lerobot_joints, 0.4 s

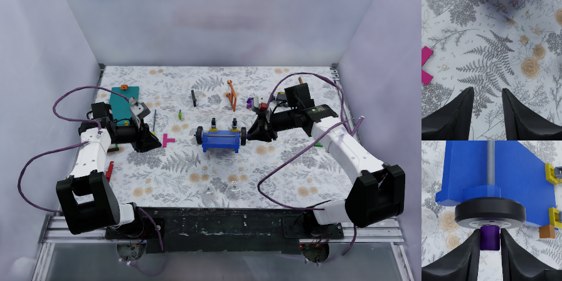R joints 18 78 63 -38 -56 -48, 260 -90 197, 7 88 -46, 100 -7 0, 17. L joints 13 75 54 -51 61 50, 263 229 154, 35 -81 -46, -80 -52 29, 25. Camera -194 36 937, 50 1 -86, 0 -100 -1
{"right_j1.pos": 17.7, "right_j2.pos": 77.8, "right_j3.pos": 63.0, "right_j4.pos": -38.4, "right_j5.pos": -56.1, "right_j6.pos": -48.1, "right_grip.pos": 18, "left_j1.pos": 13.4, "left_j2.pos": 75.5, "left_j3.pos": 53.9, "left_j4.pos": -50.5, "left_j5.pos": 61.0, "left_j6.pos": 49.8, "left_grip.pos": 27}

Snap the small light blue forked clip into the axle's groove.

{"right_j1.pos": 17.4, "right_j2.pos": 78.1, "right_j3.pos": 71.2, "right_j4.pos": -48.2, "right_j5.pos": -61.1, "right_j6.pos": -50.1, "right_grip.pos": 0, "left_j1.pos": 15.8, "left_j2.pos": 62.8, "left_j3.pos": 53.2, "left_j4.pos": -46.6, "left_j5.pos": 43.4, "left_j6.pos": 30.7, "left_grip.pos": 27}
